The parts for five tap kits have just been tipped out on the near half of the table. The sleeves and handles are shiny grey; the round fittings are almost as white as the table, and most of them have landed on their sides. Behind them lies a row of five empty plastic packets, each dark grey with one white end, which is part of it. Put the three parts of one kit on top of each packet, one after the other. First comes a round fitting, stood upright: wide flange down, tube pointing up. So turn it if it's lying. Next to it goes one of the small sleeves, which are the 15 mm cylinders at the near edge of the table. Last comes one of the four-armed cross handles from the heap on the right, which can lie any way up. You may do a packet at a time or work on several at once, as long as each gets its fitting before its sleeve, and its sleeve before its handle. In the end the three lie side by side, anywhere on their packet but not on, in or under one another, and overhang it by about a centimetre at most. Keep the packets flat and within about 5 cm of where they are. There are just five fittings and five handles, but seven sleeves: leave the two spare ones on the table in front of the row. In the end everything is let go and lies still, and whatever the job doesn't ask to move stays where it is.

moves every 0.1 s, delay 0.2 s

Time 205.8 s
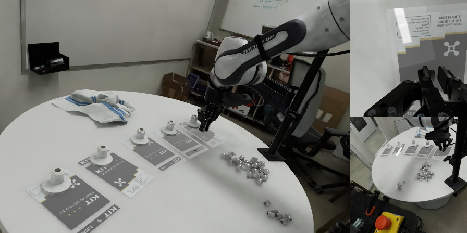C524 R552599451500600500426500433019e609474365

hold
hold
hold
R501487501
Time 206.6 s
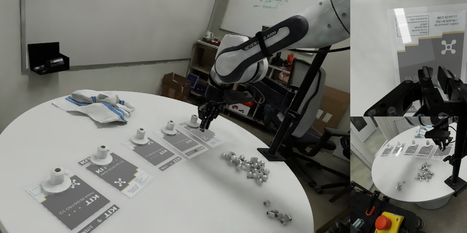C524 R552594450500600500426500432019e610467364

R530477431500505500500
R536486419500506499508
R541493411499506499508
R544496408500506498506
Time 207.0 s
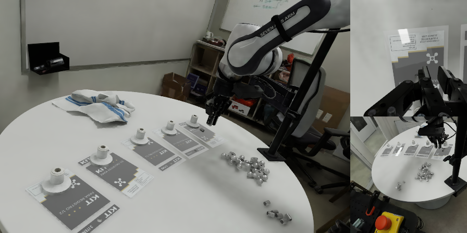C524 R556586437499600500424499435021e613450362

R543494413501506499500
R541492417503506499500
R539490421503506499500
R536490423504506499500
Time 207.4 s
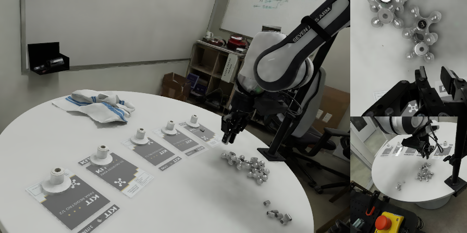C524 R568588410499600497421497439027e615435356

R534491424504505499500
R531494426504505500500
R530497428503505500500
R522505445503504500500
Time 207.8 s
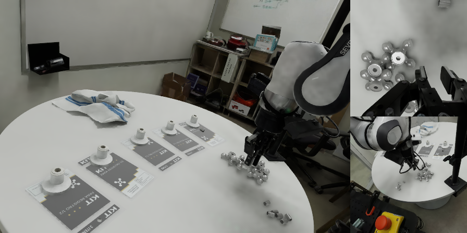C524 R581588385501600497418499443027e615426348

R514512463503504501500
R504510486504502501500
R498507502504501501500
R494506512504501501500
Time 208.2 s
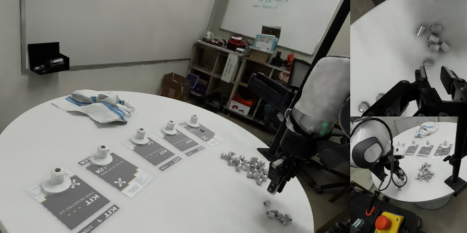C524 R589590366501600497416499446027e610423344

R492505515503501501500
R492505515503500501500
R491505515
R492505513
